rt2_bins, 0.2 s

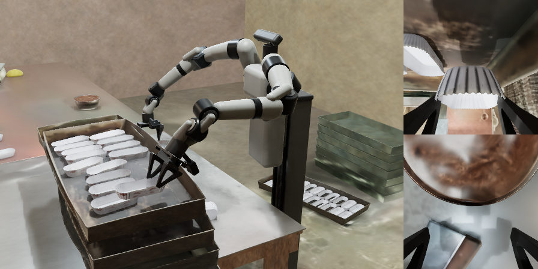R 390 -442 111, -2 14 -99, 99 11 0, 86. L 580 451 328, 64 13 -76, -22 97 -2, 59. Camera 858 1644 914, -31 -89 -34, -94 33 0

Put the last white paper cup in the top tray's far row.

0 128 128 128 128 128 128 8 145 129 115 131 131 131 91
